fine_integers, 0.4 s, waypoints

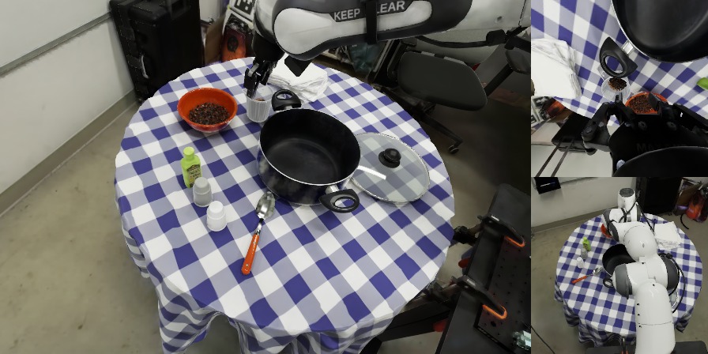R 830 44 134, 18 -3 -98, -20 98 -6, 57. Camera 456 516 573, 32 -50 -80, -75 -65 11
83049,4379,13390,-3083,29497,-682,5655

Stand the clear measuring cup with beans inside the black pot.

83347,3832,13066,-3081,29494,-782,5609
